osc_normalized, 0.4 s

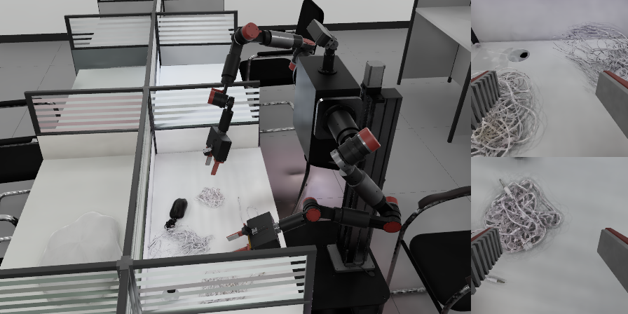R 430 -57 119, 30 13 -94, 24 -97 -5, 70. L 389 404 119, 92 1 -39, -1 -100 -3, 70. Camera 500 1558 1275, -9 -82 -56, -99 11 0

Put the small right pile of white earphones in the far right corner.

[0.079, 0.239, -0.109, -0.018, -0.163, 0.098, -1.00, 0.000, 0.000, 0.000, 0.000, 0.000, 0.000, -1.00]
